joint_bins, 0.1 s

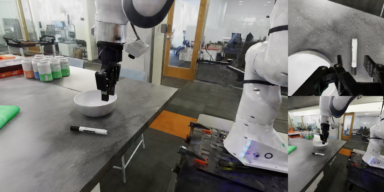R joints 12 -5 13 -137 1 137 11, 456 216 136, 7 3 -100, -22 98 1, 45. Camera 151 626 355, 37 -84 -40, -91 -42 5

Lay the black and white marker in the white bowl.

132 139 129 141 120 122 132 113
